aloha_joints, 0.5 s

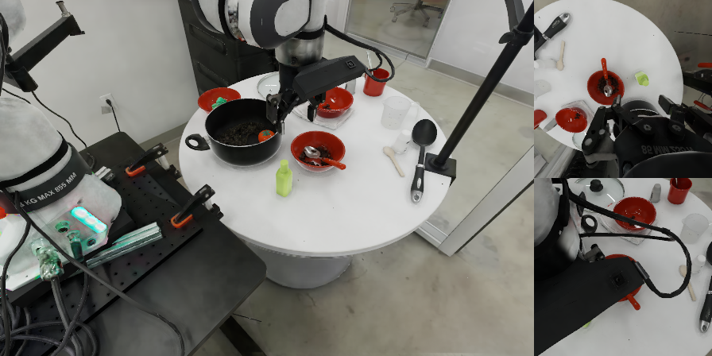R joints -53 19 31 -141 -24 157 -76, 453 -149 217, 2 0 -100, -97 26 -2, 82. Camera 54 -466 614, 45 48 -75, 70 -72 -4
[-0.918, 0.327, 0.533, -2.470, -0.413, 2.747, -1.325, 0.92]

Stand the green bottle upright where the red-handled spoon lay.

[-0.932, 0.290, 0.553, -2.501, -0.370, 2.729, -1.363, 1.00]
